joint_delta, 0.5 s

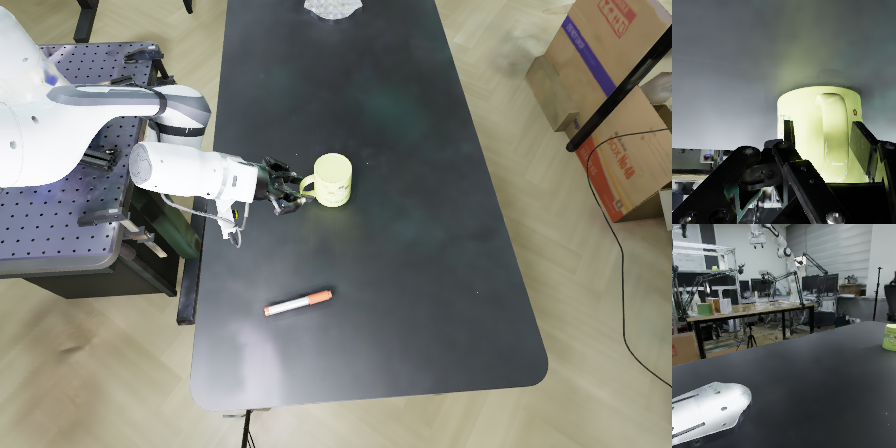R joints -87 73 45 -129 -28 202 -60, 564 -221 54, 76 20 -62, -25 97 0, 47. Camera 589 -683 768, 5 46 -89, 100 -7 2

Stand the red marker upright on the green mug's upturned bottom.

R521215518451612320612499
